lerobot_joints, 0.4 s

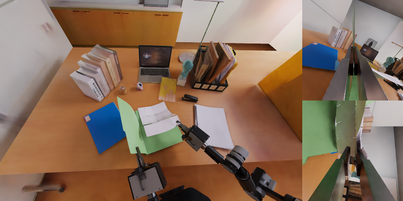R joints 124 -98 -118 -99 -4 54 -77, 657 -36 147, 91 39 -17, 16 7 98, 9. L joints -82 -101 152 -119 92 62 -83, 572 225 201, 99 11 11, 5 -88 47, 1. Torso joints 498. Base. Camera 482 208 745, 52 -19 -83, -28 -96 4
{"right_j1.pos": 124.0, "right_j2.pos": -98.5, "right_j3.pos": -118.4, "right_j4.pos": -98.9, "right_j5.pos": -4.3, "right_j6.pos": 53.5, "right_j7.pos": -77.5, "right_grip.pos": 12, "left_j1.pos": -82.1, "left_j2.pos": -100.9, "left_j3.pos": 152.3, "left_j4.pos": -119.4, "left_j5.pos": 92.4, "left_j6.pos": 62.0, "left_j7.pos": -82.5, "left_grip.pos": 1, "t1.pos": 497.6, "forward.pos": 0.0, "left.pos": 0.0, "turn_left.pos": 0.0}

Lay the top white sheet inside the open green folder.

{"right_j1.pos": 123.5, "right_j2.pos": -97.3, "right_j3.pos": -120.5, "right_j4.pos": -100.3, "right_j5.pos": -4.8, "right_j6.pos": 55.5, "right_j7.pos": -75.1, "right_grip.pos": 5, "left_j1.pos": -82.1, "left_j2.pos": -100.9, "left_j3.pos": 152.3, "left_j4.pos": -119.4, "left_j5.pos": 92.4, "left_j6.pos": 62.0, "left_j7.pos": -82.5, "left_grip.pos": 0, "t1.pos": 497.6, "forward.pos": 0.0, "left.pos": 0.1, "turn_left.pos": 0.0}
